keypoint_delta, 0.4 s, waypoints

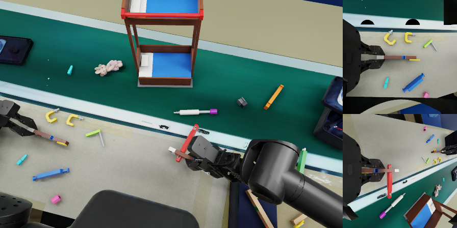R 70 811 174, -43 87 24, 49 0 87, 14. L -550 858 298, 24 97 -9, -33 0 -94, 14. Camera 881, 0 92 39, 100 0 0

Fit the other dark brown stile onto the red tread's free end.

R499499500509502512495502488 L500492499504501514495501487
